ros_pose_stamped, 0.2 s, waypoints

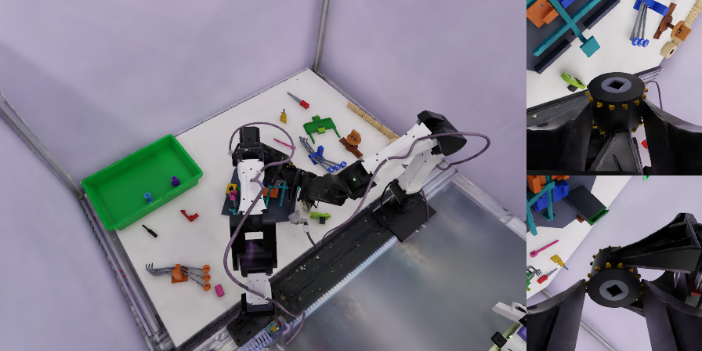R 251 -1 190, 83 31 -47, 19 64 74, 62. L 274 5 190, 13 -61 -78, 31 -72 62, 56. Camera -167 411 1055, 45 -33 -83, -60 -80 0
right_pose: {position: {x: 0.2510, y: -0.0007, z: 0.1898}, orientation: {x: 0.273, y: 0.814, z: 0.322, w: 0.399}}
right_gripper: {position: 0.0615}
left_pose: {position: {x: 0.2736, y: 0.0049, z: 0.1903}, orientation: {x: 0.928, y: 0.169, z: 0.012, w: 0.333}}
left_gripper: {position: 0.0556}

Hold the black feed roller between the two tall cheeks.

right_pose: {position: {x: 0.2509, y: -0.0006, z: 0.1896}, orientation: {x: 0.274, y: 0.814, z: 0.323, w: 0.398}}
right_gripper: {position: 0.0202}
left_pose: {position: {x: 0.2734, y: 0.0066, z: 0.1913}, orientation: {x: 0.928, y: 0.170, z: 0.011, w: 0.332}}
left_gripper: {position: 0.0152}
